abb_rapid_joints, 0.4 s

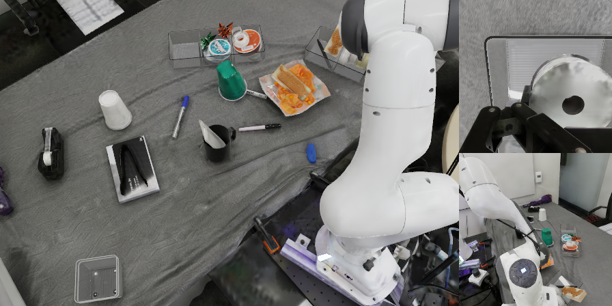R joints -34 44 -29 -106 34 140 -103, 304 -548 43, 1 3 -100, -31 95 2, 76. Camera 14 371 1055, 35 -29 -89, -65 -76 -1
MoveAbsJ [-34.0,43.6,-28.7,-105.7,34.0,139.6,-102.9], vmax, fine, tool0;
g_MoveTo 75.7;

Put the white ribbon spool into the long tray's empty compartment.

MoveAbsJ [-34.5,46.2,-28.3,-104.2,34.5,141.9,-103.1], vmax, fine, tool0;
g_MoveTo 35.6;
